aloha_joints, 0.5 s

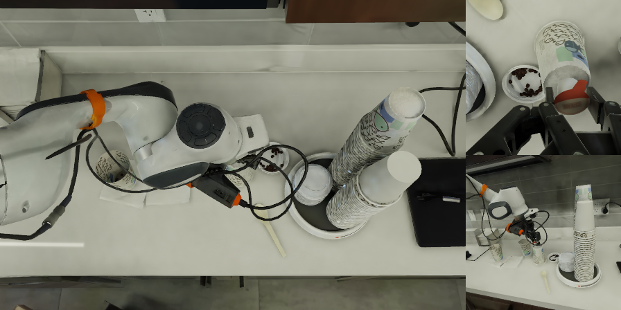R joints 58 37 -61 -123 60 148 -37, 617 -46 143, 29 -5 -96, 11 99 -2, 36. Camera 331 -176 953, 32 16 -93, 42 -91 -1
[1.011, 0.651, -1.069, -2.150, 1.055, 2.591, -0.643, 0.43]

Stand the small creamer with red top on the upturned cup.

[0.986, 0.646, -1.043, -2.150, 1.096, 2.611, -0.678, 0.69]
